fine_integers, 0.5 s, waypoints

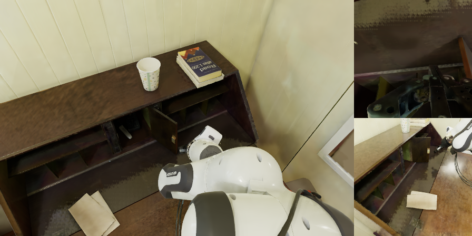R 577 -282 93, 60 -19 -78, 25 97 -4, 0. Camera 148 -2 897, 57 -28 -77, -44 -90 0
57720,-28248,9325,2996,24507,-1594,40

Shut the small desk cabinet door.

62064,-21980,10182,3824,24236,-1255,38
